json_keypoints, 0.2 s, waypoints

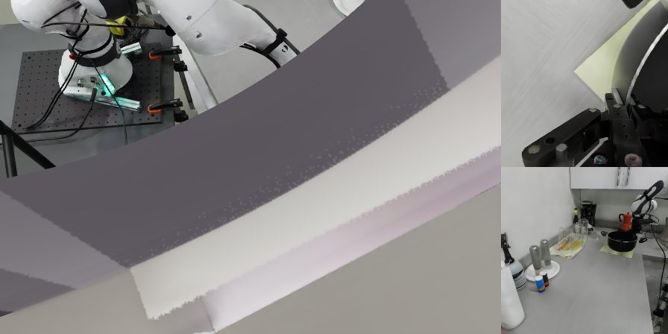R 544 -411 120, 1 0 -100, 50 87 1, 4. Camera 366 -777 1100, 4 38 -92, 100 -9 0
{"arm": {"points": [542.8, -411.5, 239.6, 537.8, -421.9, 119.5, 549.8, -400.9, 119.7]}}

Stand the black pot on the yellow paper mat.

{"arm": {"points": [547.9, -427.0, 215.5, 543.8, -435.7, 95.5, 553.2, -417.6, 95.6]}}
